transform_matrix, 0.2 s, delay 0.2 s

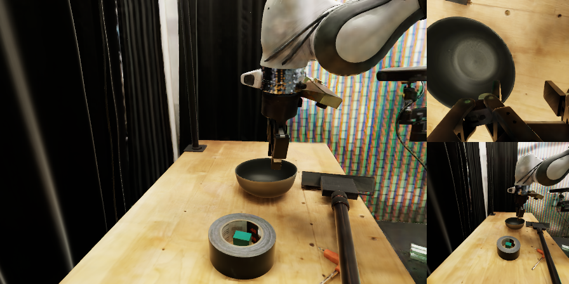R 429 -61 137, 4 -18 -98, -18 97 -18, 50. Camera 419 504 359, 26 -92 -30, -97 -26 -4
matrix: -0.984 -0.175 0.041 0.429 -0.180 0.968 -0.175 -0.061 -0.009 -0.180 -0.984 0.137; gripper: 0.050

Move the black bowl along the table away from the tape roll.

matrix: -0.982 -0.184 0.047 0.435 -0.190 0.961 -0.202 -0.065 -0.008 -0.207 -0.978 0.122
